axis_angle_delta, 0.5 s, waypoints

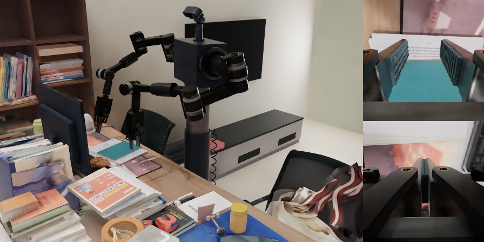R 587 -298 84, 32 19 -93, 82 43 37, 0. L 444 12 82, 5 -9 -99, 88 48 0, 40. Base. Head 0 49. Camera 904 1716 863, -38 -86 -34, -92 40 0

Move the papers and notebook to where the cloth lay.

right position: 1.4 1.7 -4.3; rotation: -0.19 -0.07 -0.98 0.4
left position: -0.6 2.2 -4.6; rotation: 0.09 0.01 -1.00 3.2; gripper: 4.1
base: 0.0 0.0 0.2
head: 0.0 -0.1
